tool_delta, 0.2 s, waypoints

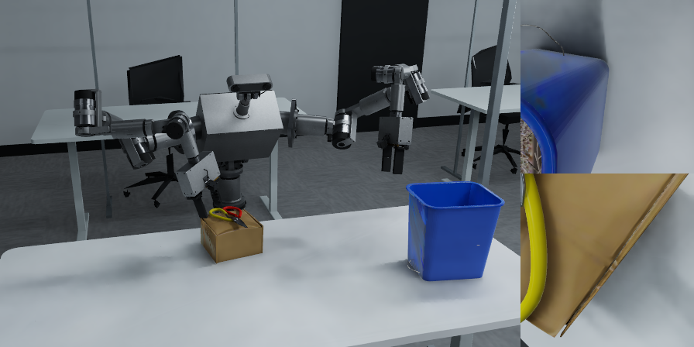R -158 695 1593, 26 96 6, -49 19 -85, 71. L 416 581 1635, -5 97 -25, -22 24 95, 69. Base. Camera 870, 0 34 94, 100 0 0

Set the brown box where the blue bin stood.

R483516495506508480501 L548526514500505495500 B500500500
